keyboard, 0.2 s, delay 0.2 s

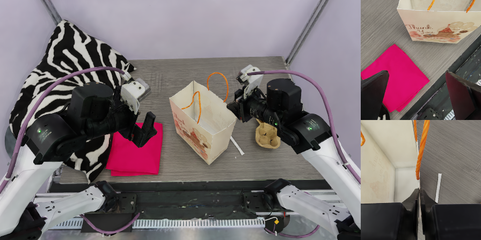R 149 553 370, -57 43 70, 78 1 62, 2. L -118 512 290, 58 58 57, 71 -1 -71, 87. Camera 856, -2 87 50, 100 3 0

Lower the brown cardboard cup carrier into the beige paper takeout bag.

R> f9 w1 x2 L> d21 s9 q2 l3 x10
